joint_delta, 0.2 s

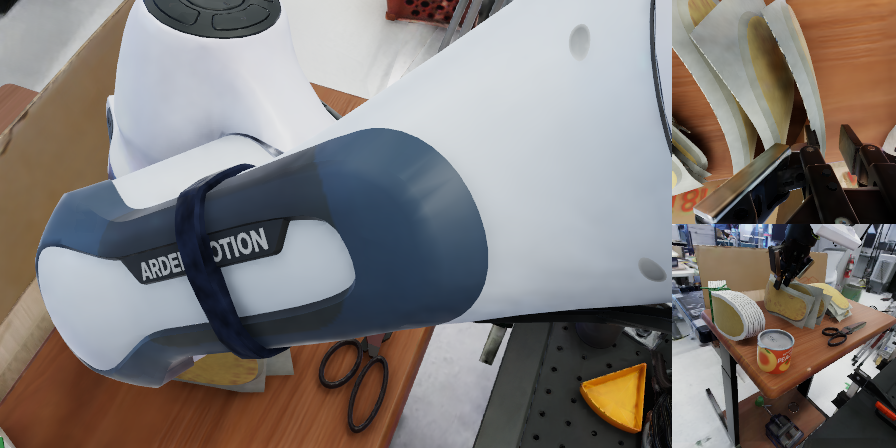R joints 56 34 -46 -118 55 148 -25, 630 133 97, 25 13 -96, 3 99 14, 24. Camera 363 353 670, 23 -54 -81, -92 -40 0

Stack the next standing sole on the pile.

R488516513510518522484501
